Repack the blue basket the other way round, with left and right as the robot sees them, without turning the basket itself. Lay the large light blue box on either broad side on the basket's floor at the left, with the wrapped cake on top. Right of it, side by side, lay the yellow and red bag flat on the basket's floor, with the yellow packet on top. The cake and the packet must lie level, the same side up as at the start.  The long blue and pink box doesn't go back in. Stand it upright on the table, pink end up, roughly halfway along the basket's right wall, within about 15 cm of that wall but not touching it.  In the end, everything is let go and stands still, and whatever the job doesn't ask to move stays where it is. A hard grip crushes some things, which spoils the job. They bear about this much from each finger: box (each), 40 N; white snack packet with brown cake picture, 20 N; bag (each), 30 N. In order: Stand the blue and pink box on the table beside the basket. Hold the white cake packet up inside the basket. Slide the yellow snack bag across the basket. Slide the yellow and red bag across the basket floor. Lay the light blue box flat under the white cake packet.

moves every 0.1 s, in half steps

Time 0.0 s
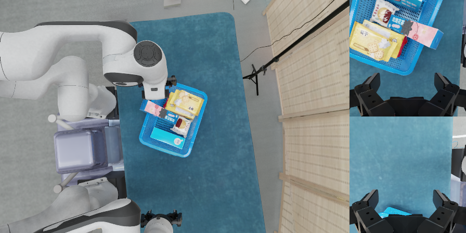C585 R486707177500600501400501497085e367625170 L481709301501600499400500495085e363624295

R490510548497486498500 L513500541
R478518594491472495500 L527500579
R466528641488458493500 L539500617
R459536667487450490500 L548504637
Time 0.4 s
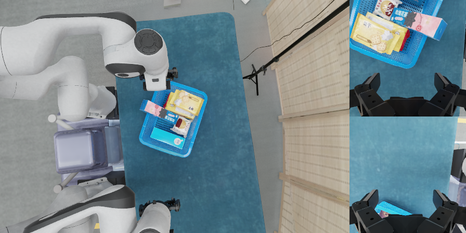C585 R484709190502600496402501482085e367625168 L483708310502600498400502495085e365623295

R455540670488450488500 L542508608
R457540663488452488500 L535510573
R460540658490454489500 L525510536
R464540656489456491500 L517508518
